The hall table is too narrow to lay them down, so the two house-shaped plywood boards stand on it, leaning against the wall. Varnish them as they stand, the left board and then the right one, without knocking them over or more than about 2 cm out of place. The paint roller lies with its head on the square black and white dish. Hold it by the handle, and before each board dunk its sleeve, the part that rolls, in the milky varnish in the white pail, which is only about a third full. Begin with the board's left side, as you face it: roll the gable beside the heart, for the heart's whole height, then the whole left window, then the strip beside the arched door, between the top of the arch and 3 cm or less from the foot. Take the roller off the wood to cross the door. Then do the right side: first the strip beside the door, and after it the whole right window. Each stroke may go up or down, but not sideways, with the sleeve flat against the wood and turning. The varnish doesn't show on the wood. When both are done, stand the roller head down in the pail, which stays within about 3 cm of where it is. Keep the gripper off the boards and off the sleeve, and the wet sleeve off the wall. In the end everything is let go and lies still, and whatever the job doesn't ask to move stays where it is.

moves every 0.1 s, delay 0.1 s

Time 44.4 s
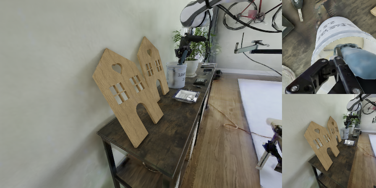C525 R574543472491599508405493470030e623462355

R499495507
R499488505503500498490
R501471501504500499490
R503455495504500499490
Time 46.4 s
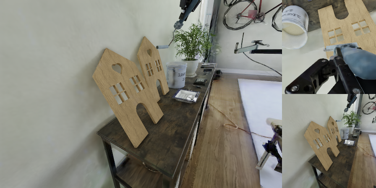C525 R553479421468592523425490435030e631425301

R454497459507485505490
R455502480506490504490
R465506497505494504490
R474508507504497503490
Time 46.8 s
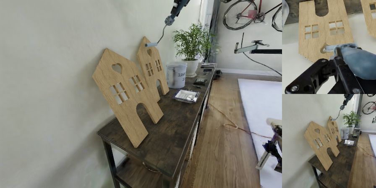C525 R539477406462590522436492424030e632424293

R485507511503499503490
R492504511502499502490
R495501509
R496499508
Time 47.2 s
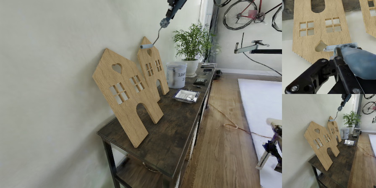C525 R535479407460589522437491423030e631424295

R496498508
R496498508
R497499507
R498500505
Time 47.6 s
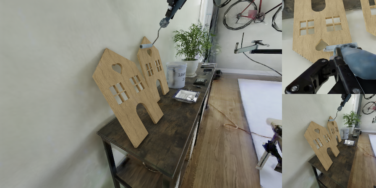C525 R534478408460589523437492423030e631424295

R499500503
hold
hold
hold
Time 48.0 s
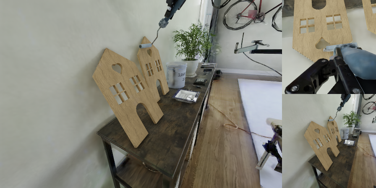C525 R534479409459588524438492422030e630424296

hold
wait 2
R496501502
R491502505
R489503506
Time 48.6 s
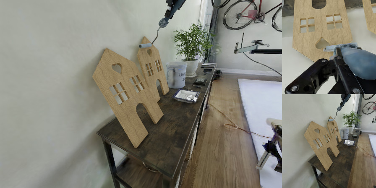C525 R533478409459588524438492422030e630424296

R489504508
R491504508
R493503507
R494502506
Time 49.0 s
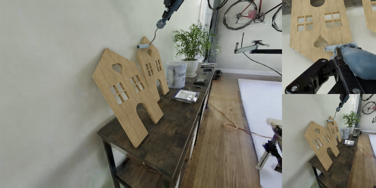C525 R531479410458588523439491421030e630425299

R495501504
R496501503
R497500502
R497500502
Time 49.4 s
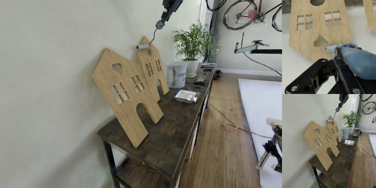C525 R530480411458588523439491421030e629425300

R497500502
R497500502
R498500502
R498500502
R499500502
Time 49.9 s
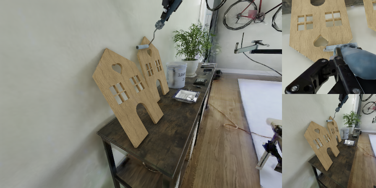C525 R530480411459588523438492422030e629425300

R500500503
R500500503
R500500503
R501502502
R502504501500501499490
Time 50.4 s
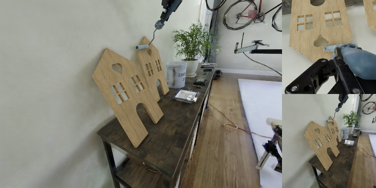C525 R529480411459588523438492422030e629425300

R503511500499501498490
R504517499498501497490
R506523498498500496490
R507528497497500496490
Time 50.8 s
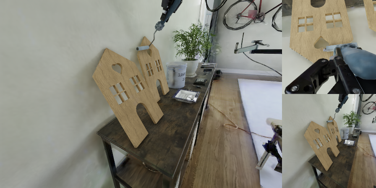C525 R529481411461589523437492423030e629425301

R508532496497500495490
R509533494497500495490
R509534493497500495490
R509534492496501495490
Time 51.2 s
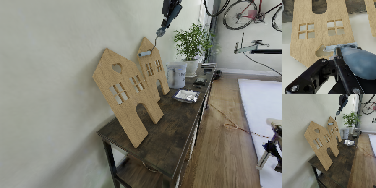C525 R531488411465591521437493423030e628426303

R508534492496501495490
R507532492497500495490
R507531491497500495490
R507532491497500495490
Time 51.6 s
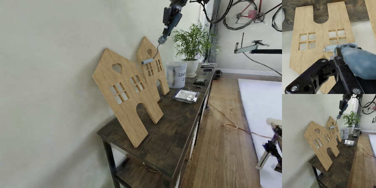C525 R533497410469593518436493424030e627426305

R506532491497500495490
R505532492497500495490
R504531492497500495490
R504531492497500496490
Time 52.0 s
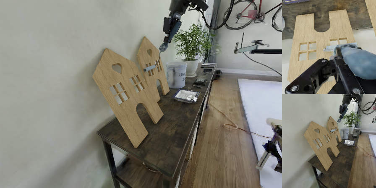C525 R534506410474595515435494424030e626427308

R503531492497500496490
R503531492497500496490
R503531491497500496490
R503530491497500496490
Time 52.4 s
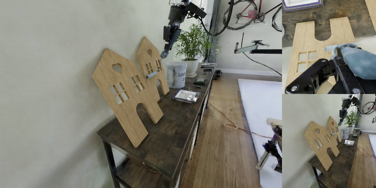C525 R535514409478597511435494424030e625428311

R503530491497500496490
R503530491498500496490
R503531492498500495490
R503531492498500495490
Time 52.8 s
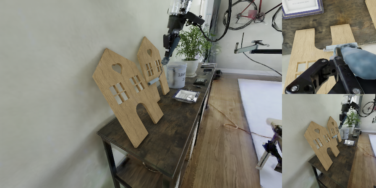C525 R536522408483598508435495424030e623430315

R503531492497500496490
R502530494497500496490
R503530494497500496490
R503529495498500496490
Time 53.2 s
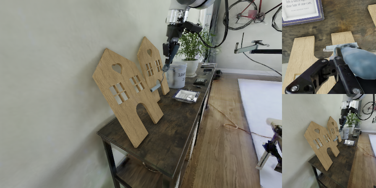C525 R536531407487599505434496425030e622432319

R503527495498500496490
R503524495498500496490
R502520496498500497490
R502516497499500497490
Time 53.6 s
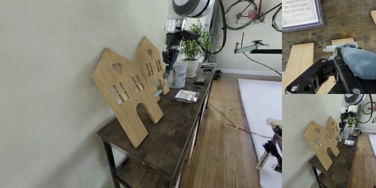C525 R537540406491600502434496425030e620434322

R502512498
R502510498499500498490
R502509498
R501508498
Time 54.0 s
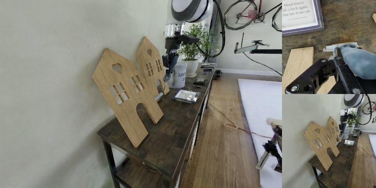C525 R537544406493600501434496425030e619435324

R501507498499500498490
R501507498
R501504498
R501502498
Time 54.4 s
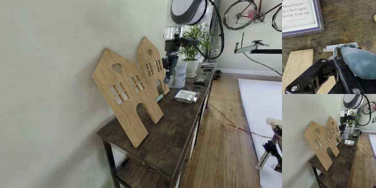C525 R538546406494600500434496425030e618436326

hold
R500499498
R500500500
hold
